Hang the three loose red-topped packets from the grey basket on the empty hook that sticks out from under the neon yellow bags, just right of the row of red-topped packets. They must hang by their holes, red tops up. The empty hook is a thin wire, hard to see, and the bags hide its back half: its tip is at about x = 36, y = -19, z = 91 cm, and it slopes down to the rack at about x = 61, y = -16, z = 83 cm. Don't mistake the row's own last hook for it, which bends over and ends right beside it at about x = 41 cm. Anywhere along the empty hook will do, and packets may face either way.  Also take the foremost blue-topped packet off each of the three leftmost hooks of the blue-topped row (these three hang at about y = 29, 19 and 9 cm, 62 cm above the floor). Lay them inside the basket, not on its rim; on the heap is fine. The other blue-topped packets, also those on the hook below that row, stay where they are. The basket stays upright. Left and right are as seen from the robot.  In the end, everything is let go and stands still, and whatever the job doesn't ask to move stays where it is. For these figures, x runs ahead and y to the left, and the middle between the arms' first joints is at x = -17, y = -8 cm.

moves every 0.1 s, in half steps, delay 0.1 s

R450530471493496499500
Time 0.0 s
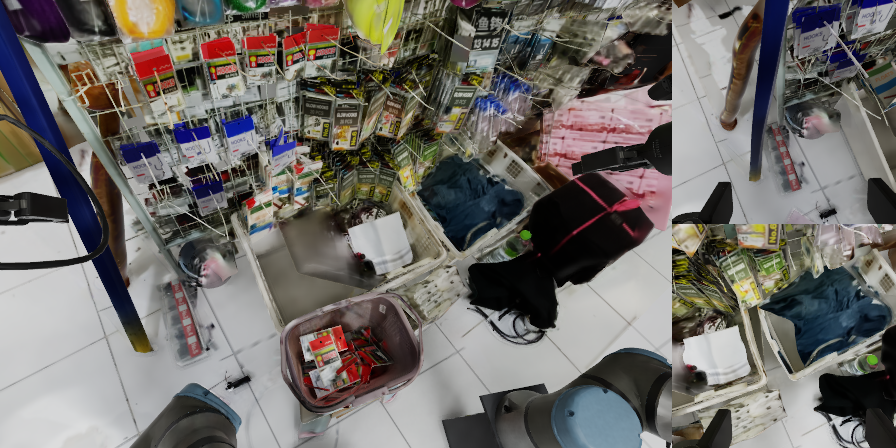C557 R628608349493588547599499515088 L408611312495589546599497516088

R400560442486494497500
R362584418480490495494
R363584419482490493494
R365584418482490493491
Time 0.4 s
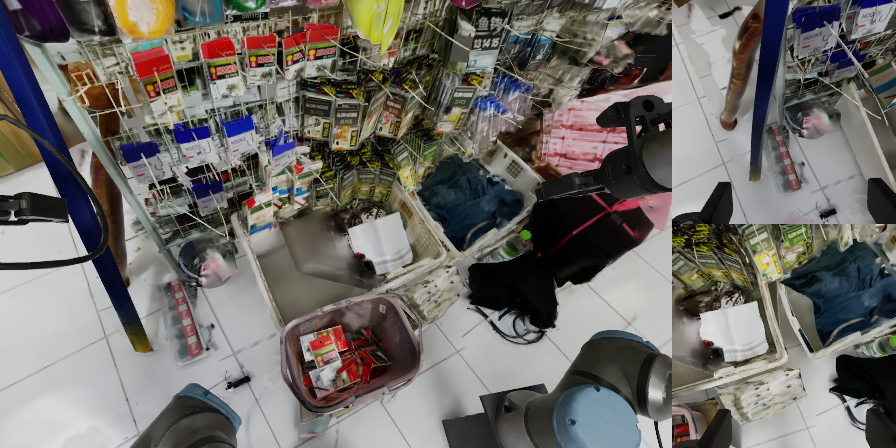C557 R611619339493592539598499519085 L408611312495589546599497516088

R363584416482490496500
R363584416482492496494
R362586418480490495500
R362584418480490495493
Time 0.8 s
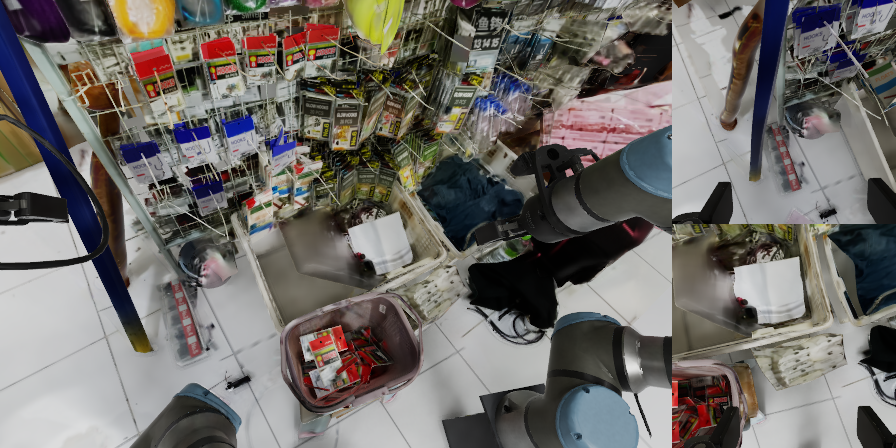C557 R586634325494596528597498525078 L408611312495589546599497516088

R362584418480490495500
R362584418480492495494
R363584419482492493500
R366588419482490496494
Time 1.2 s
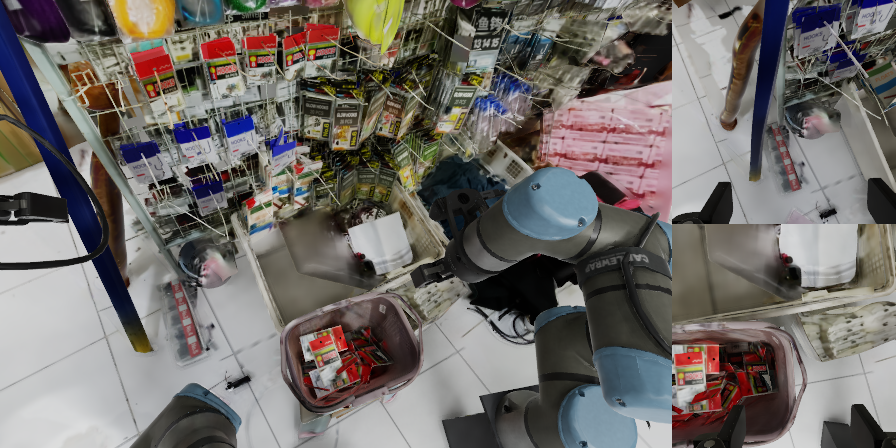C557 R561649310496599516595498531071 L408611312495589546599497516088

R368590418483490495500
R373598421484492496494
R378604422487494496500
R400598436490496499500
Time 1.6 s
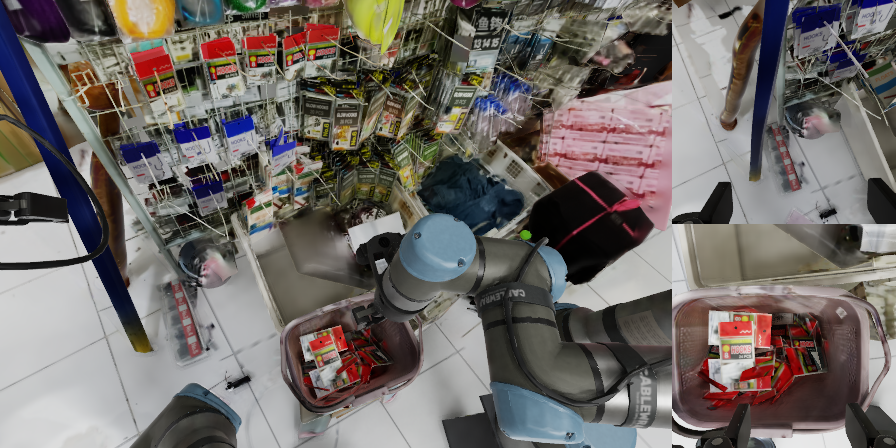C557 R537666295499600505593499537065 L408611312495589546599497516088

R419590446493496499500
R433586454
R434590453497498497500
R440594455
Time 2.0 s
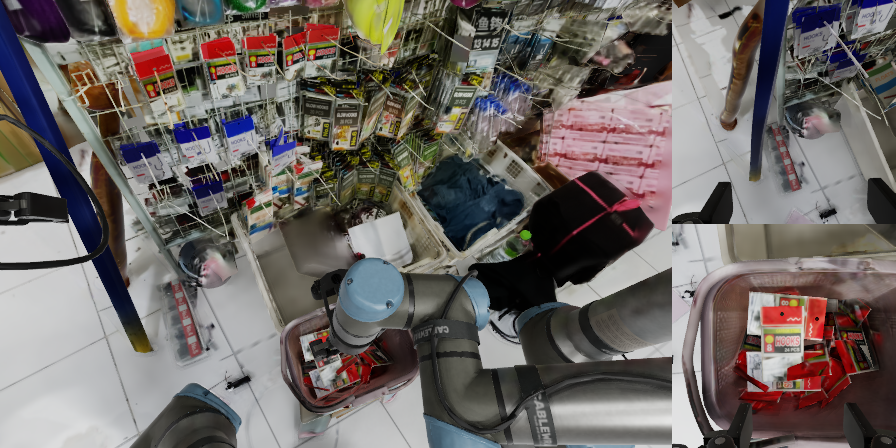C557 R522682286499600501592500539064 L408611312495589546599497516088

R442594457
R463560472
R484528487
hold
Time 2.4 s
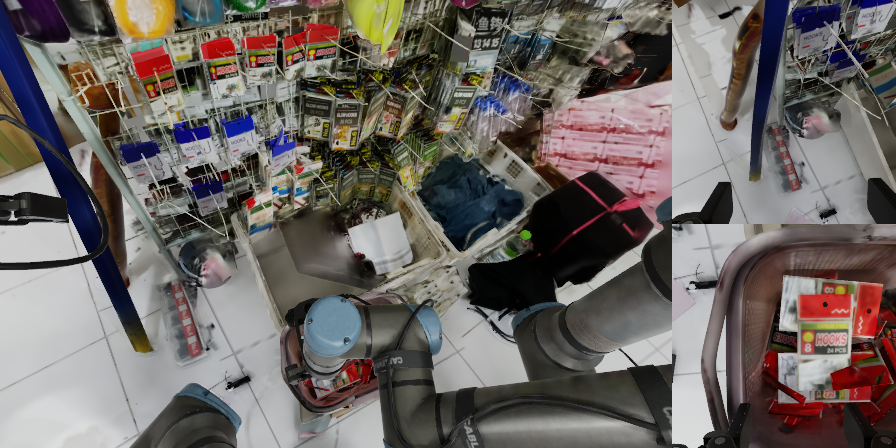C557 R513696279500600501592499539064 L408611312495589546599497516088

hold
R507532515501500501508
R516562530501500501508
R522588544503500503508
R522588544
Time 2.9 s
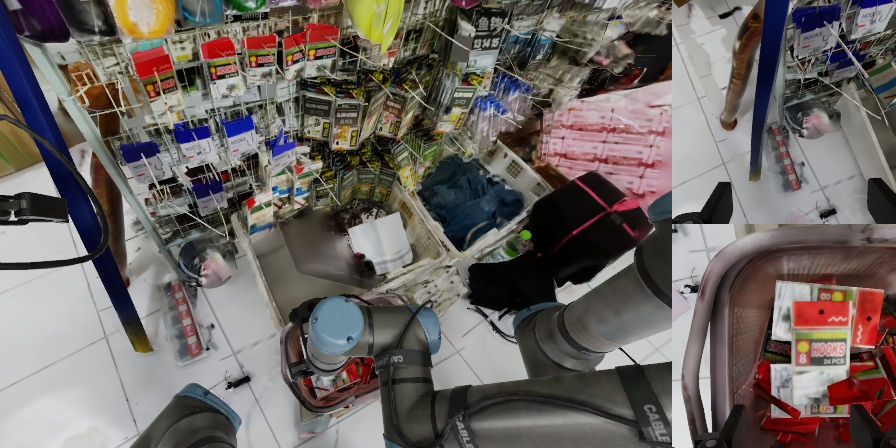C557 R515703282500600501592500539071 L408611312495589546599497516088

R520584539504500501500
R519578535
R510556521
R506538511
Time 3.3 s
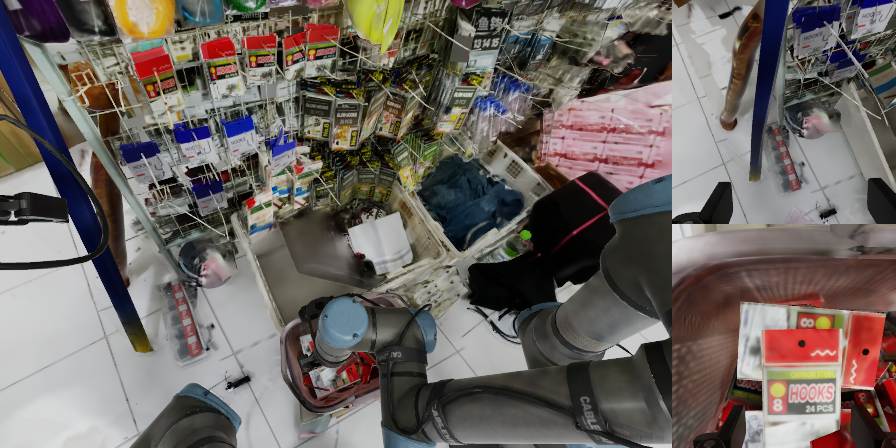C557 R518718289499600503592500539072 L408611312495589546599497516088

R501524501
R501526501
R500518500500500500476
R500508500500500500476
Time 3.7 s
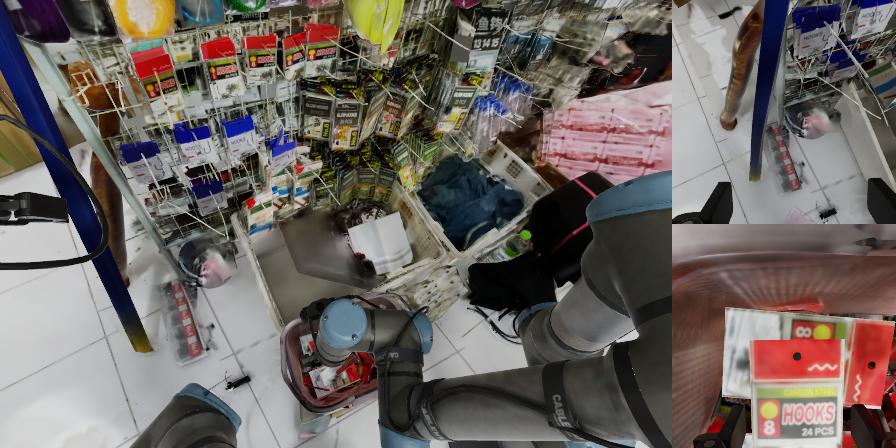C557 R519723290499600503592500539072 L408611312495589546599497516088

R500500500500500500477
R503500500500500500489
R501500499500500500489
R500500500500500500489
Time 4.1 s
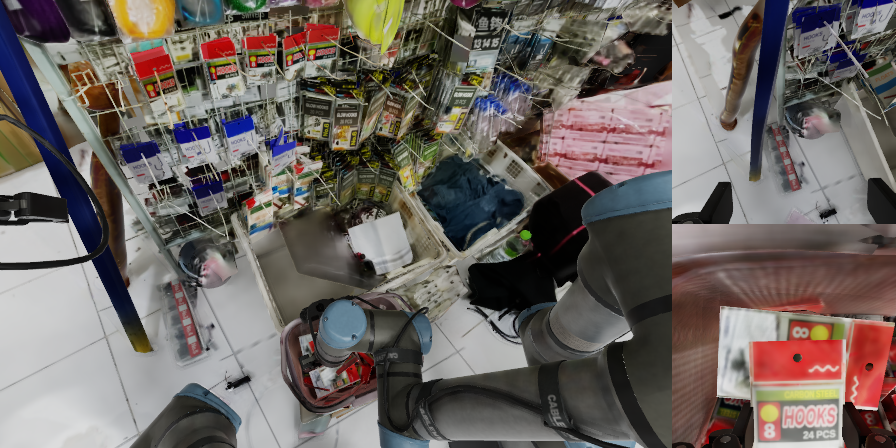C557 R519723290499600503592500539059 L408611312495589546599497516088

hold
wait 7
R500484500
R500468500
R500420500
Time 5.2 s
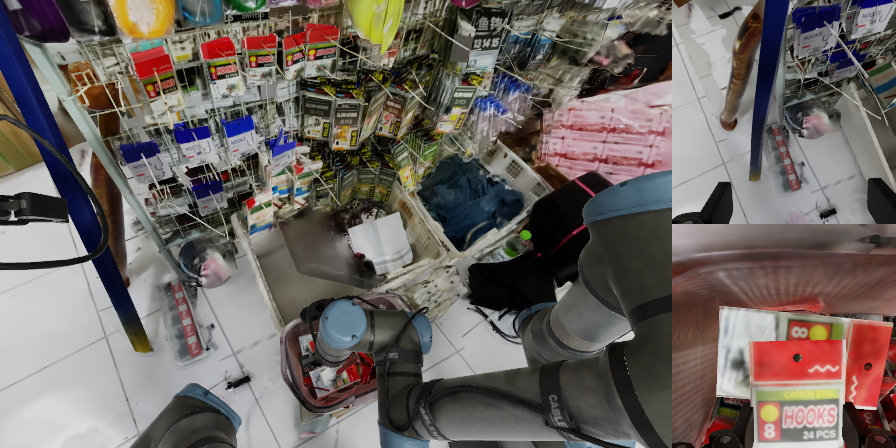C557 R519722290499600503592500539059 L408611312495589546599497516088

R500384500
R500356503503500503490
R501358507504502501490
R503352525513506504490
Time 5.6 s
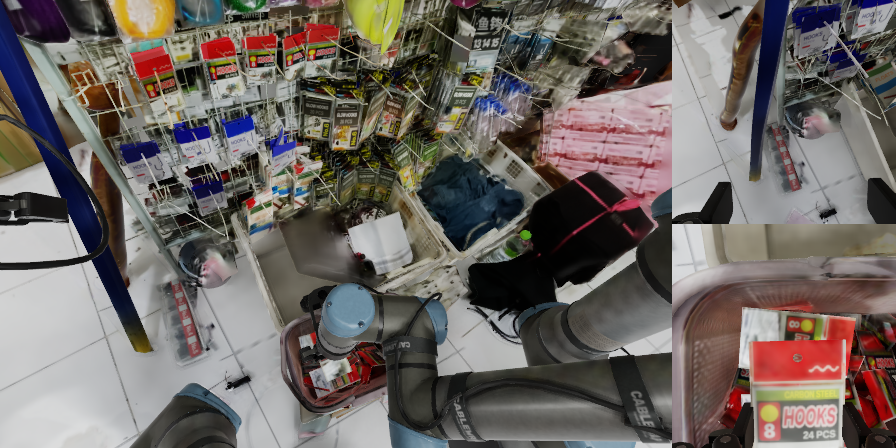C557 R519702290499600504592500539059 L408611312495589546599497516088

R505346541520510505490
R509344556530512510490
R511346564533514510490
R511346569534514511490
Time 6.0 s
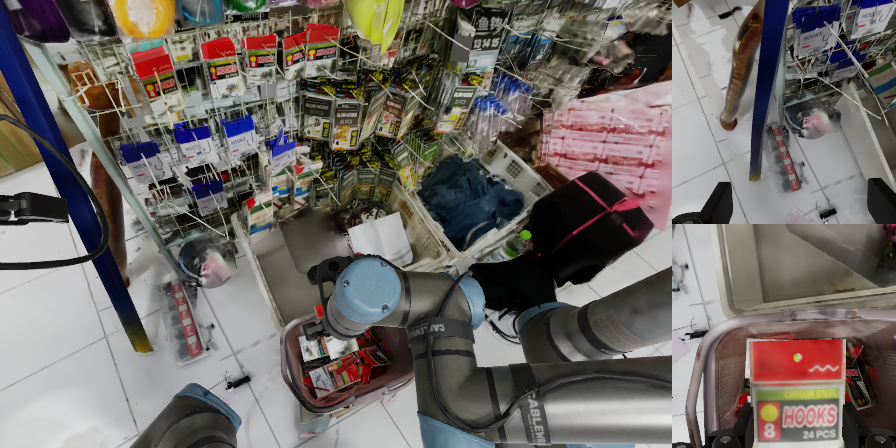C557 R520675298496598517594498533059 L408611312495589546599497516088

R511346572534516511490
R511348575537512511490
R511350578540512511490
R511354583541508512490
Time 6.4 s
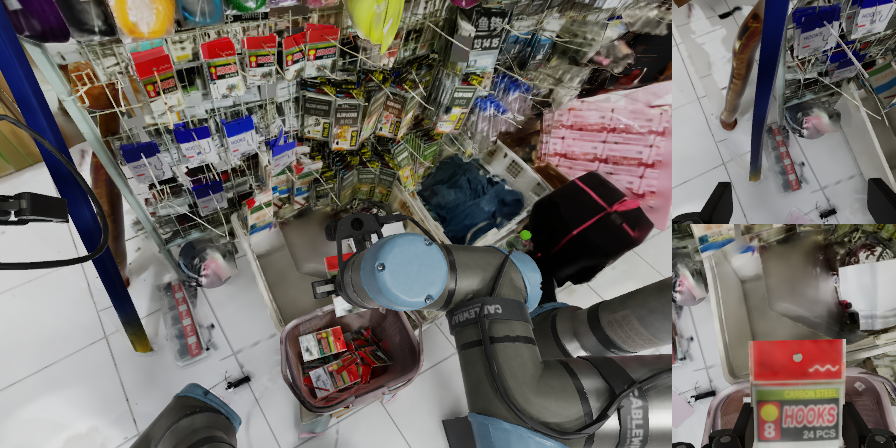C557 R522647311492592539597498524059 L408611312495589546599497516088

R509358585541508512490
R508364589543504511490
R508366589543502511490
R508374595545500511490
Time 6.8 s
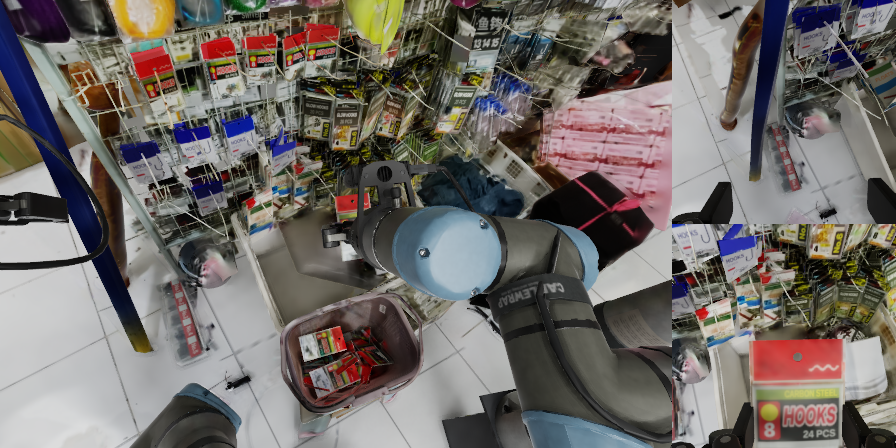C557 R523622327488577562598499520059 L408611312495589546599497516088

R508374598545498511490
R507378602547498509490
R508378600547496509490
R506424565530498507490
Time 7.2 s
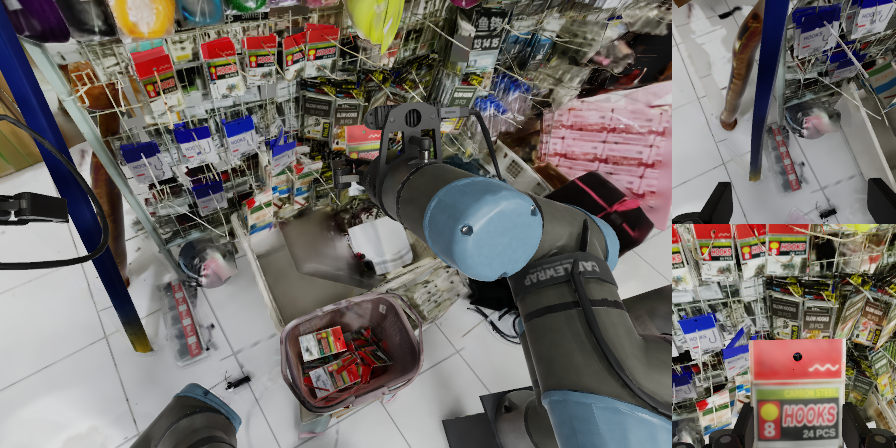C557 R524599345482555581598500521059 L408611312495589546599497516088

R504470527514498503490
hold
hold
hold
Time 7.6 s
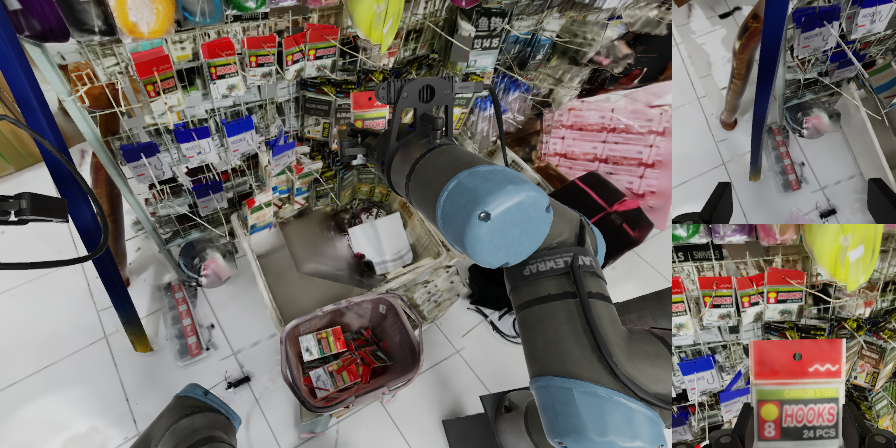C557 R525593350481547586598500522059 L408611312495589546599497516088

hold
R528498522
R557496545
R578494563
R580492561
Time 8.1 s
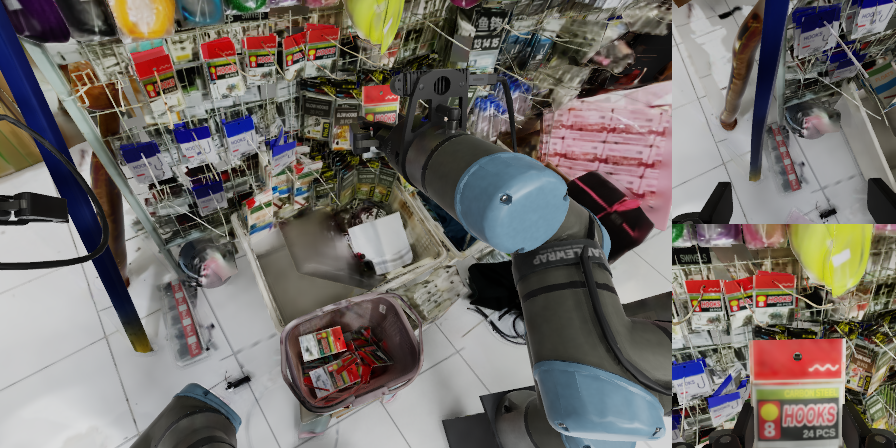C557 R531592355480547586598500522059 L408611312495589546599497516088

R551496539
R523498517
hold
hold
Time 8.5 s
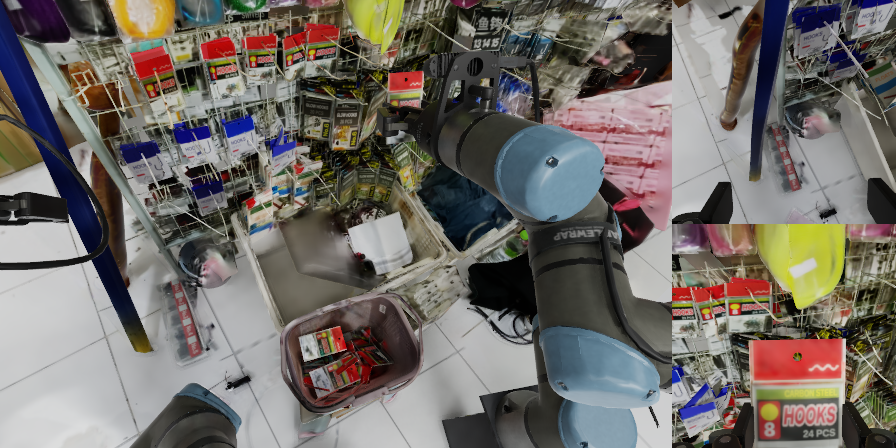C557 R539592361480547586598500522059 L408611312495589546599497516088

hold
R499486513
R499472524
R499472530
R497486525
R496502518
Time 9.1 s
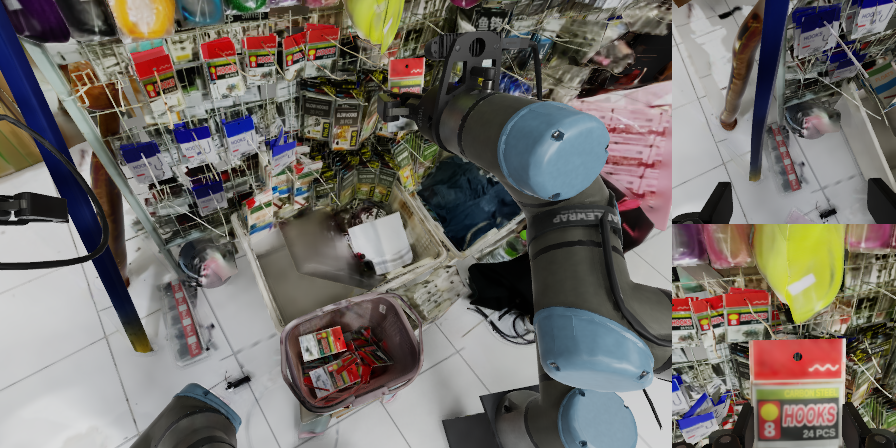C557 R539588365480547586598500522059 L408611312495589546599497516088

R497506514
R497510509
R499512510
R497512509
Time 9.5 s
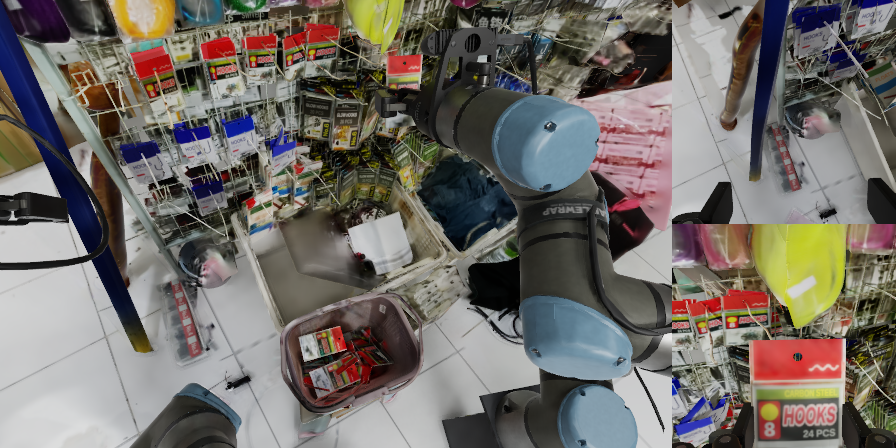C557 R539589368480547586598500522059 L408611312495589546599497516088

R499512510
R496514513503500500490
R496516516507500501490
R495516523514500503490
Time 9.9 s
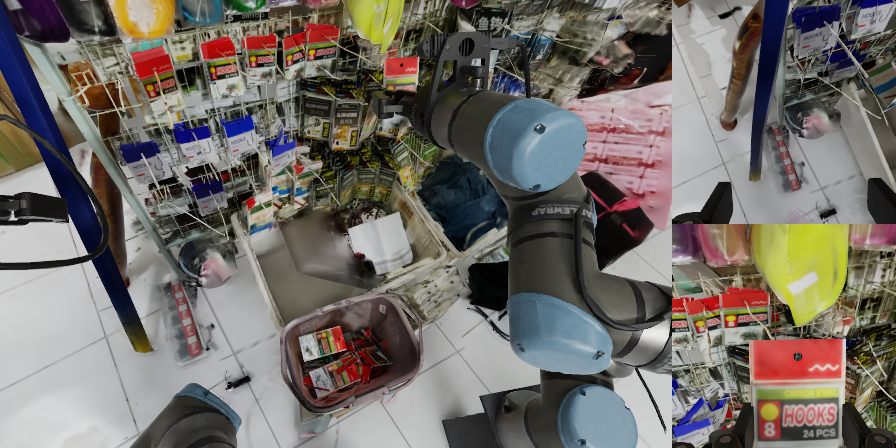C557 R538591369480546587598500522059 L408611312495589546599497516088

R496516527521500504490
R496518533526500505490
R495518534528500505490
R497512523518500504490
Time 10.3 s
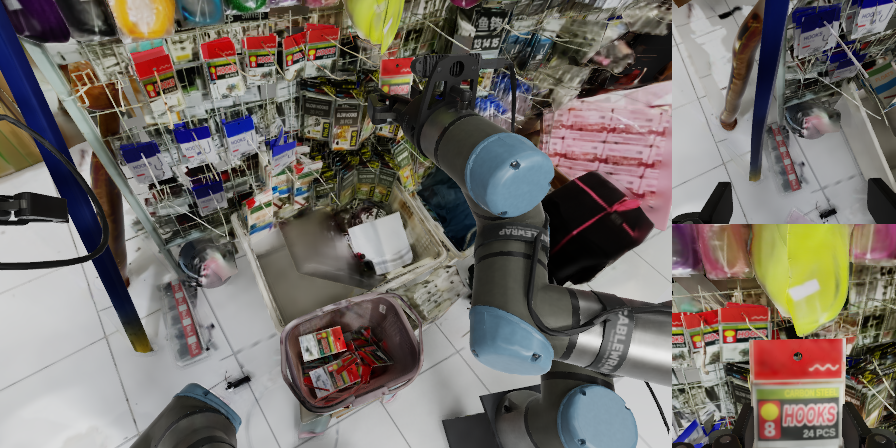C557 R537594374479533592597501522060 L408611312495589546599497516088

R500506511508500500490
hold
hold
hold
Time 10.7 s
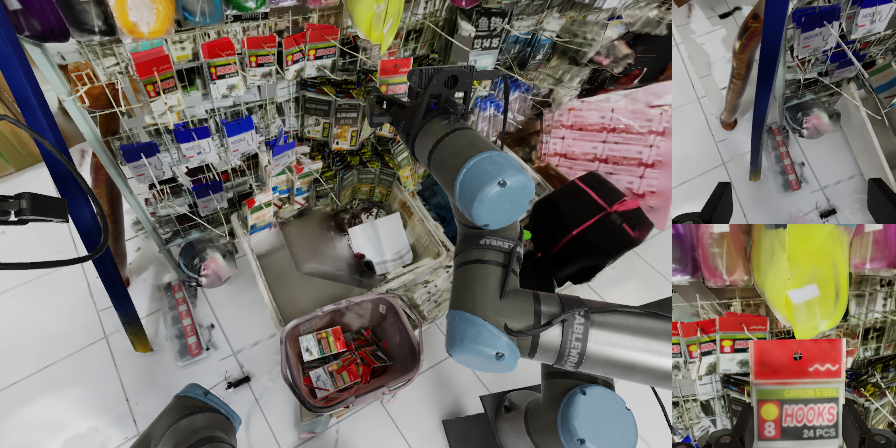C557 R537595376479528594597500522059 L408611312495589546599497516088

hold
R500500500500500500515
R500500497500500500515
R500500497500500500515
R500500497500500500509
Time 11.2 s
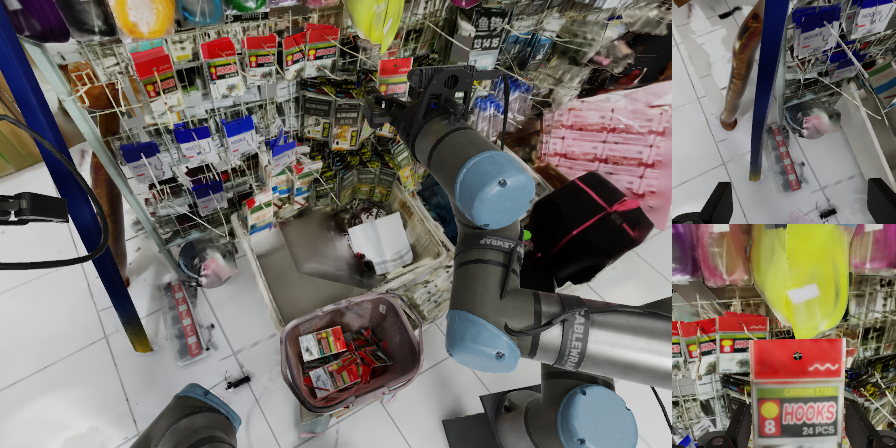C557 R537595376479528594597500522070 L408611312495589546599497516088

R505500469489500497500
R509500436476500496500
R510506407463504495500
R505516401460506495500
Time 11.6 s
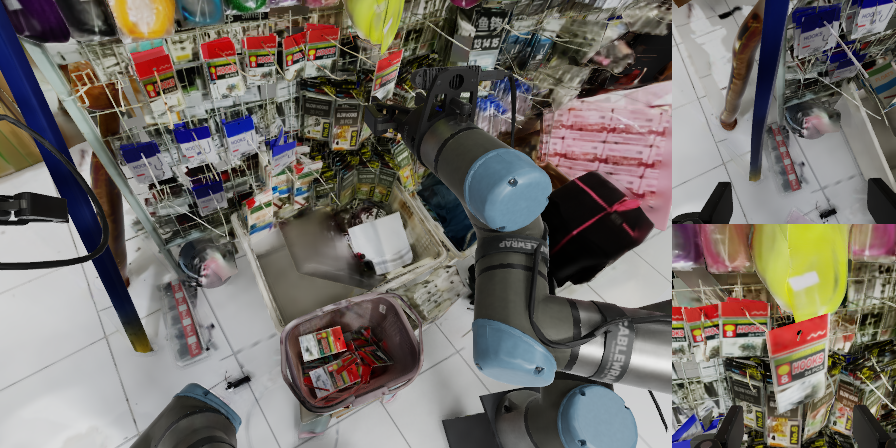C557 R538595369480537591598500522074 L408611312495589546599497516088

R492544383453510493485
R483564366445514493485
R475584352438522495473
R476590350436526494486
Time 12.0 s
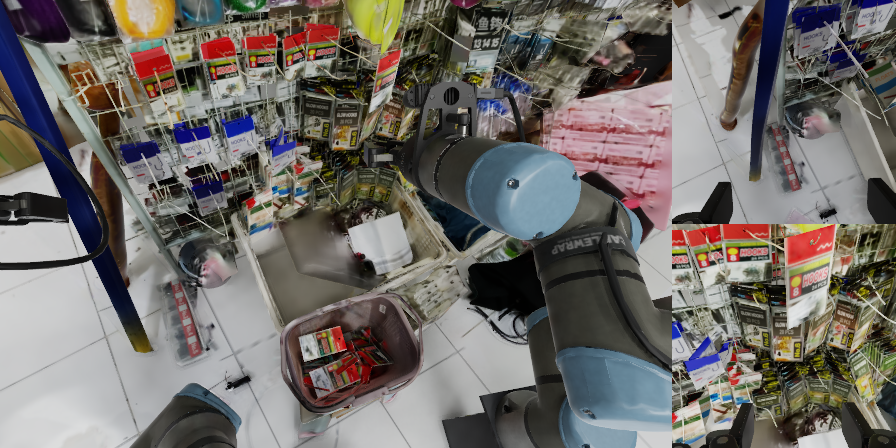C557 R536604348488564576599501515061 L408611312495589546599497516088

R472606357439536496477
R472614363442544496488
R471626376445556496480
R472630380448562496490
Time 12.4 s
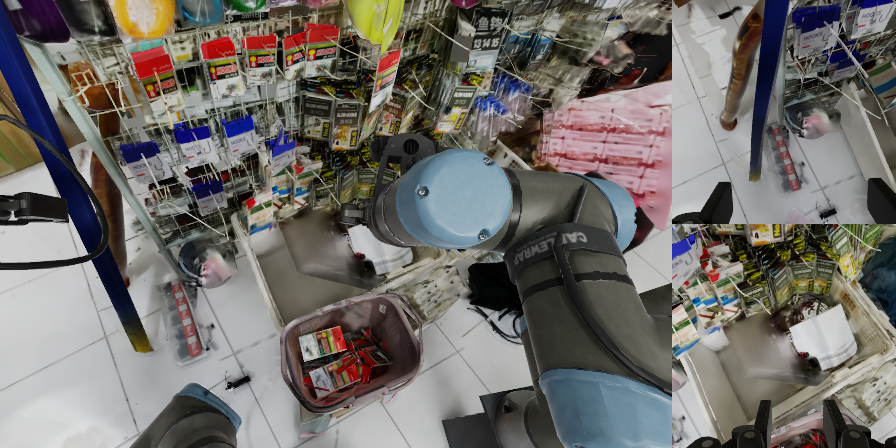C557 R532623322504588547600500491037 L408611312495589546599497516088

R471638390452570495483
R471640393453576493491
R471646401455578492484
R471646404456580493491
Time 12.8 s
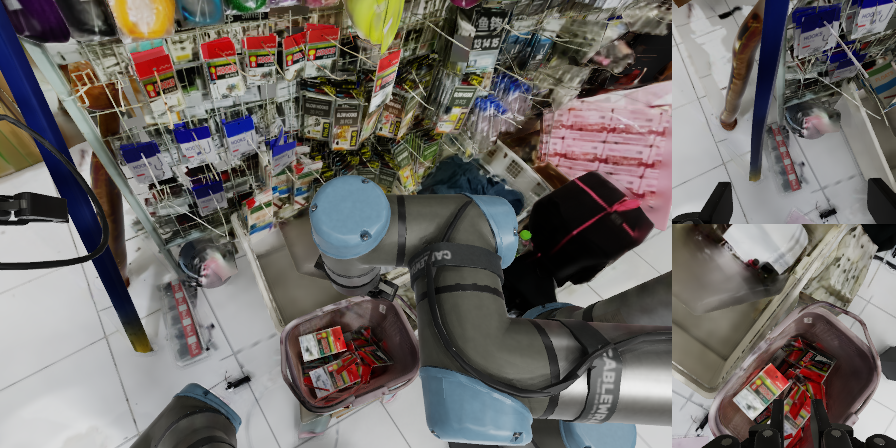C557 R526648302521597512586488451020 L408611312495589546599497516088

R471648407458578495484
R471648407459578493492
R478646425466562495489
R482642444474548495500
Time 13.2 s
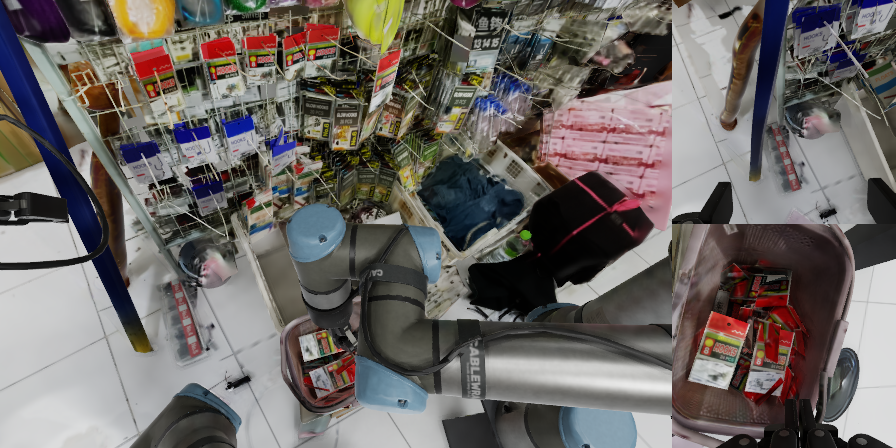C557 R521674285521595476553468422004 L408611312495589546599497516088

R491632472486526497500
R494626483491516497500
R500578494
R500536497
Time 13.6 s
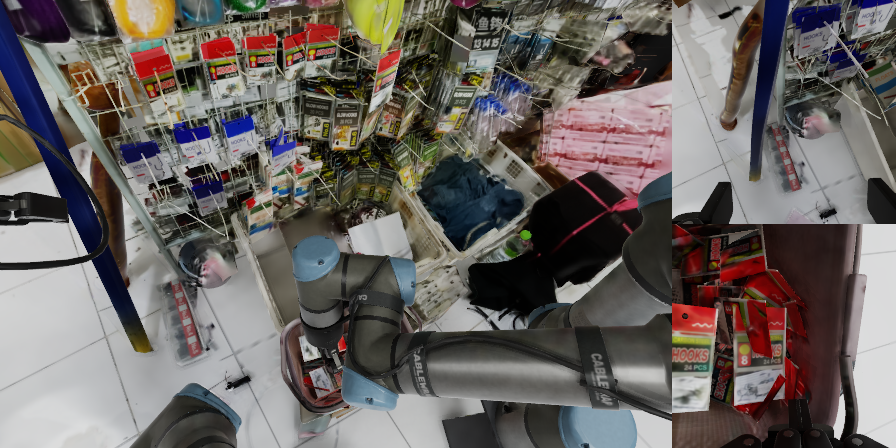C557 R519695280517592464539460417000 L408611312495589546599497516088

hold
hold
R518534484
R538570470500502500500
R552596458
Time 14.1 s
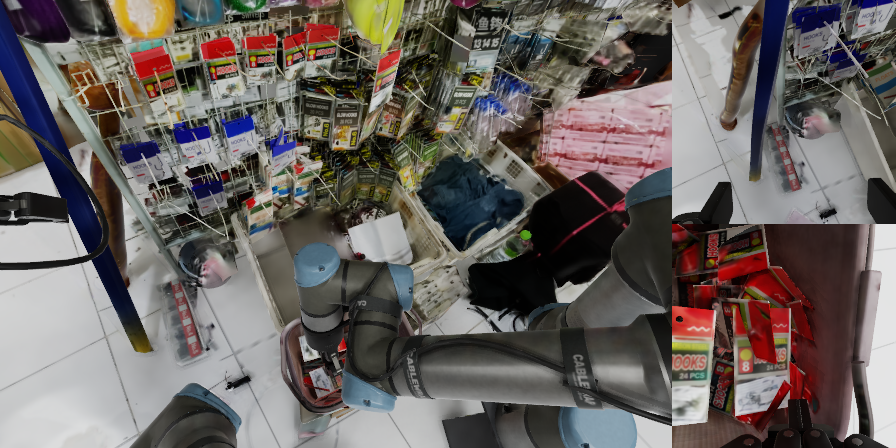C557 R521703278517591463538459417000 L408611312495589546599497516088

R551596460500504500500
R534574471
R520554483
R503534494
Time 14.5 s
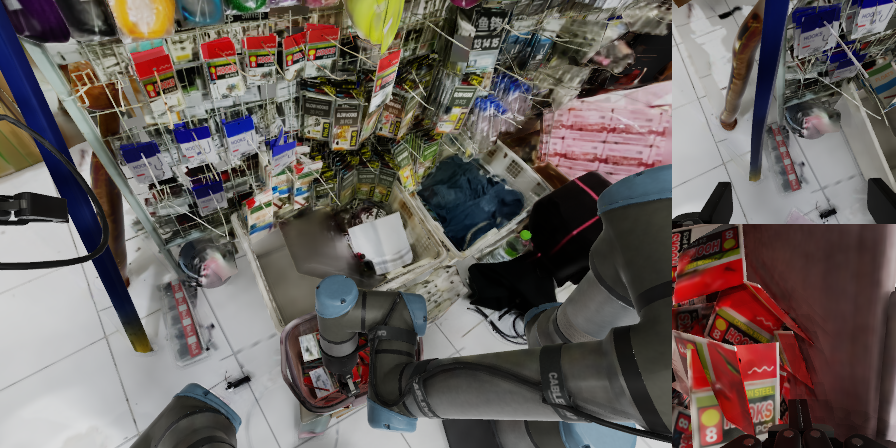C557 R529718272516591463536459416000 L408611312495589546599497516088

R503532497
R497522506
R496516516
R492508526
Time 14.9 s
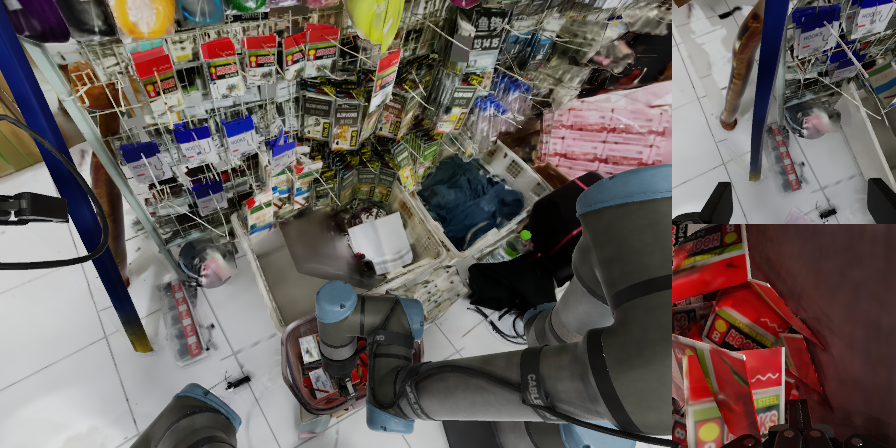C557 R529723272516591463536459416000 L408611312495589546599497516088

R488502527
R488500530
R489502528
R493480518503502500500
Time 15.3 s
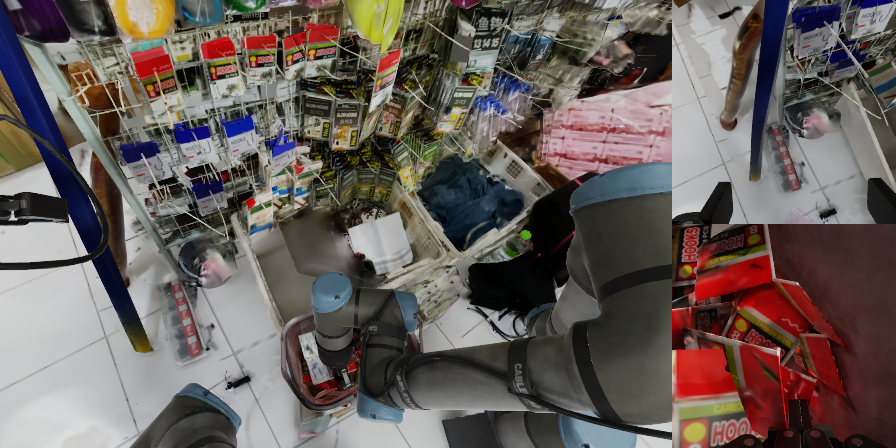C557 R526723277516591462536459416000 L408611312495589546599497516088

R496456507504500501500
R489444506516500507521
R479452510523500511521
R475462514530500512538
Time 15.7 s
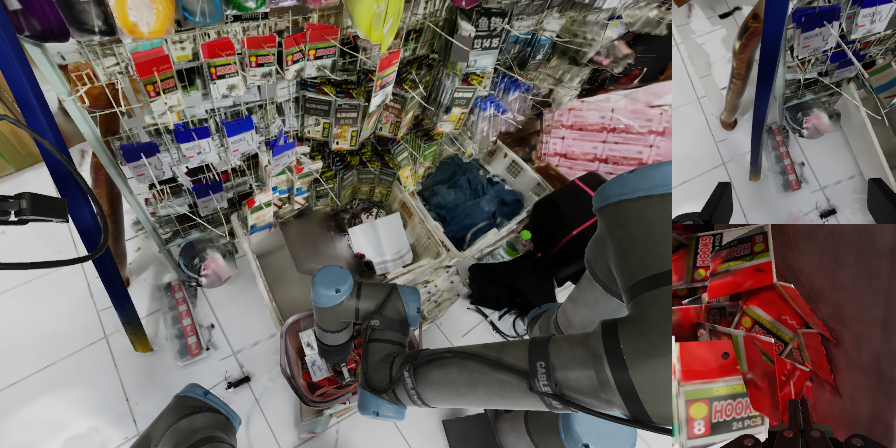C557 R525717279514594468537465414006 L408611312495589546599497516088

R475464517528500511527
R475466517530500512533
R475466517528500514527
R476466516528500514534
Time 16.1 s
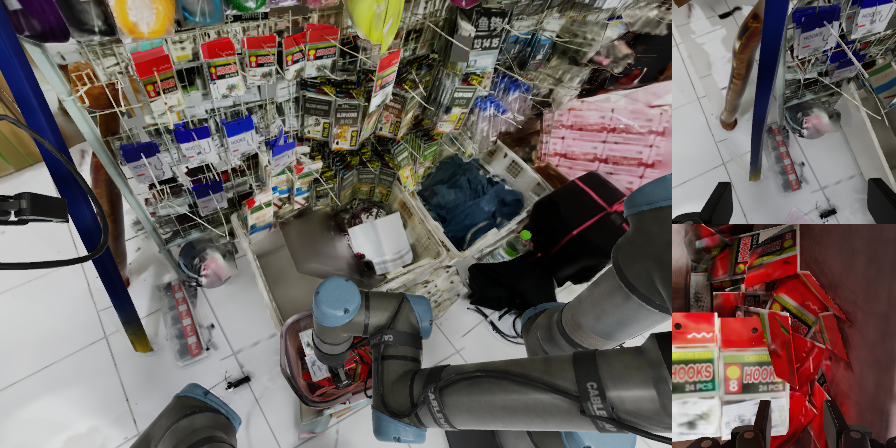C557 R520710282507599485539484409044 L408611312495589546599497516088

R476464516530500512523
R485476510518500507517
R493490504509500503507
hold
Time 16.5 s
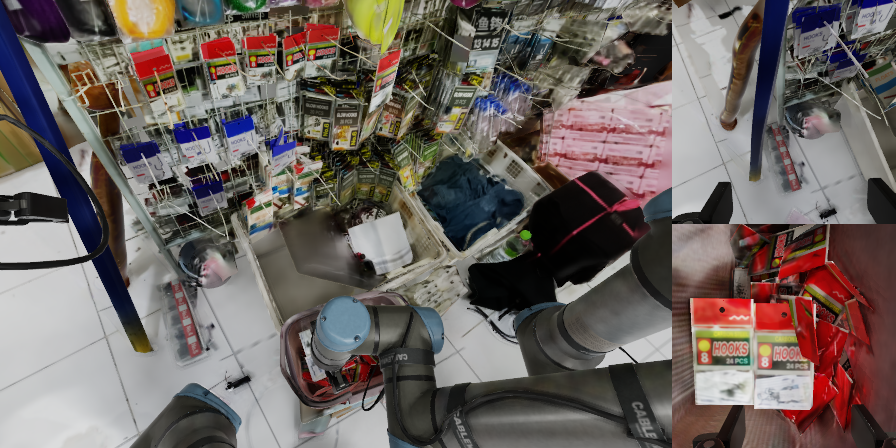C557 R517705284500600500539500408073 L408611312495589546599497516088

hold
hold
R509534508501502501500
R517568520504504501500
R523588525506504503500
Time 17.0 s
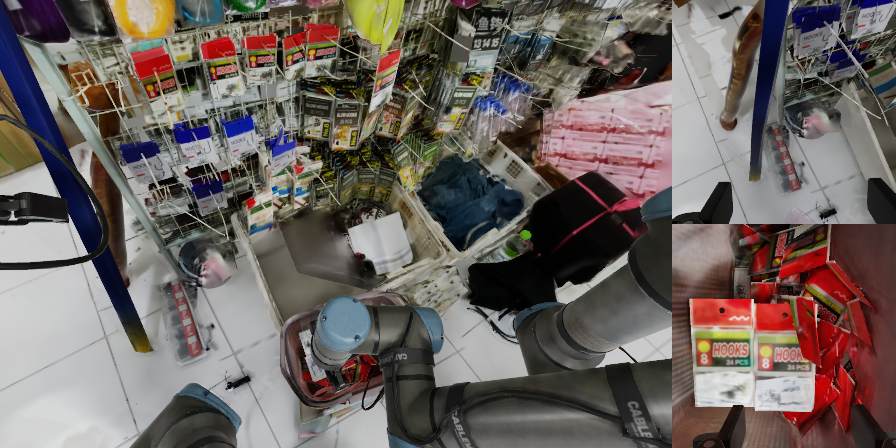C557 R517708285500600501539501408072 L408611312495589546599497516088

R521580524506504503500
R514558514
R507540507
R500526500
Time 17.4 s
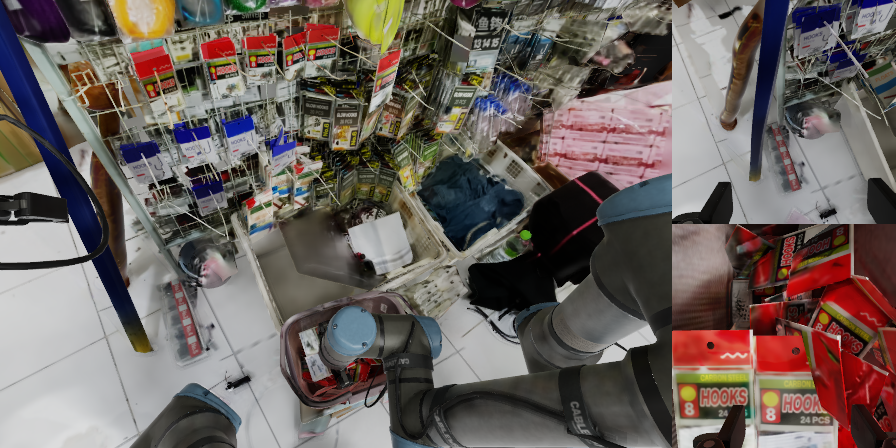C557 R521721289498600503537504407072 L408611312495589546599497516088

R501524501
R501516501500500500476
R501506501500500500476
R500500500500500500476
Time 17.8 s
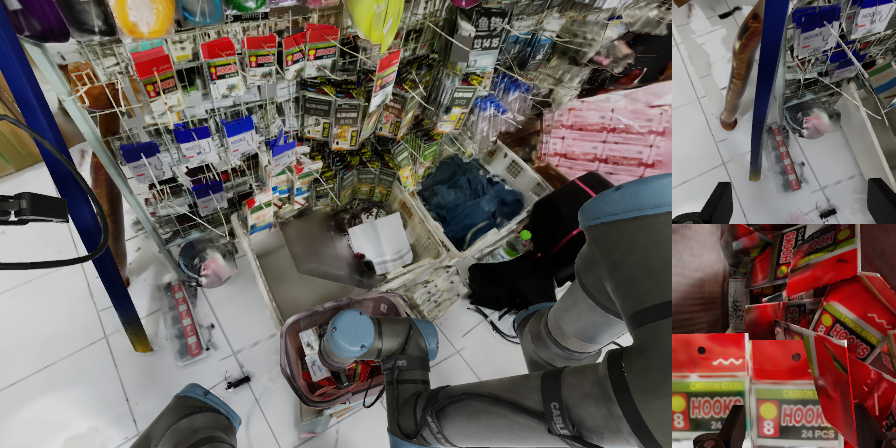C557 R521725289498600503537504407066 L408611312495589546599497516088

R503502500500500497489
R503502500501500499490
R503502500500500500490
hold
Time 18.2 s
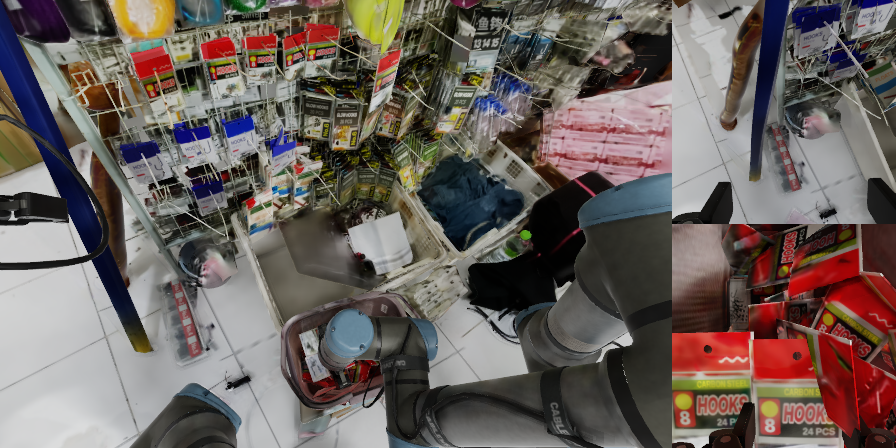C557 R521725289498600504537504407059 L408611312495589546599497516088

hold
hold
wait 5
R503484500
R503466500
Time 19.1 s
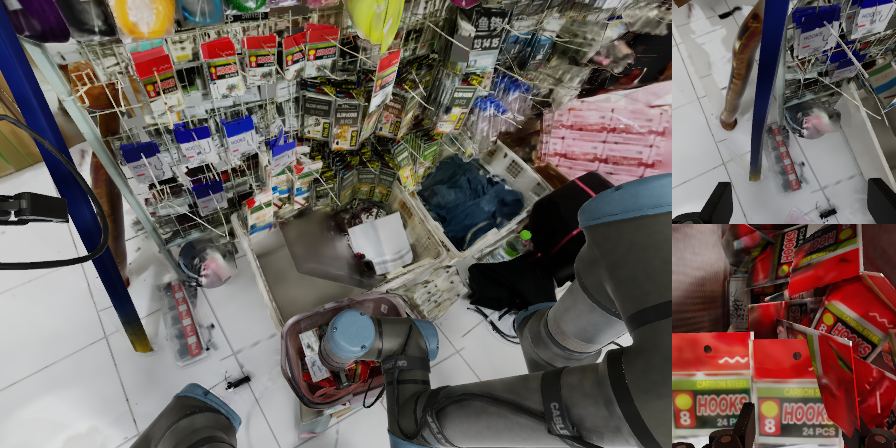C557 R521725289498600504537504407059 L408611312495589546599497516088

R500416500
R497380500
R497352506501494499490
R502354510503490497490
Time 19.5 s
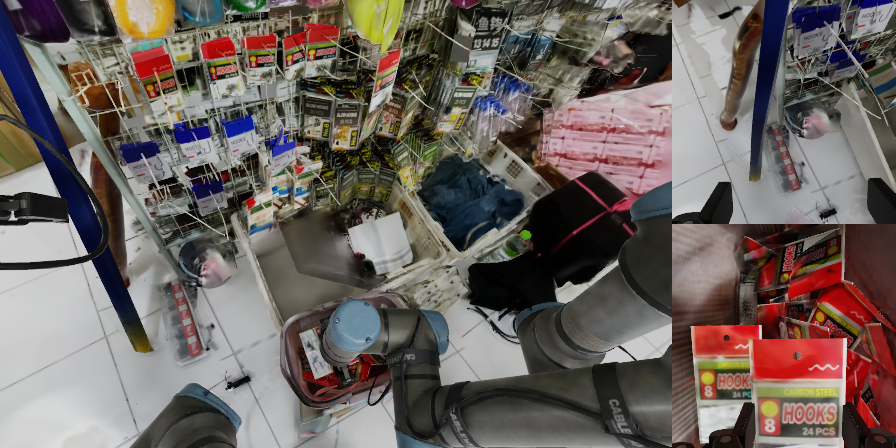C557 R521710289499600504537504407059 L408611312495589546599497516088

R509350534513468493490
R516348552520450488490
R522350572527430484490
R522356575528426483490
